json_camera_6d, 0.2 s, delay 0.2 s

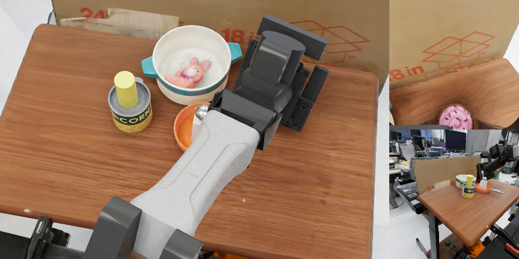R 132 -49 901, 37 -32 87, 88 43 -22, 69. Camera 798, 0 -46 -89
{"arm": {"position": [0.132, -0.049, 0.901], "rotation": [0.303, -0.845, -0.441, 0.877, 0.429, -0.218], "gripper": 0.069}}

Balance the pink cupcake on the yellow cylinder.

{"arm": {"position": [0.134, -0.051, 0.898], "rotation": [0.300, -0.843, -0.446, 0.877, 0.427, -0.218], "gripper": 0.069}}
